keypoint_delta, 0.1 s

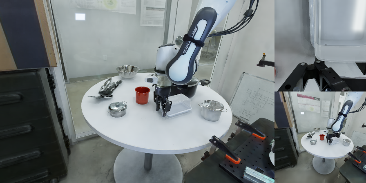R 132 433 639, 2 100 0, 39 -1 -92, 54. Camera 449, 1 44 90, 100 -2 0

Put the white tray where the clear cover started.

R500499500512499465481501538
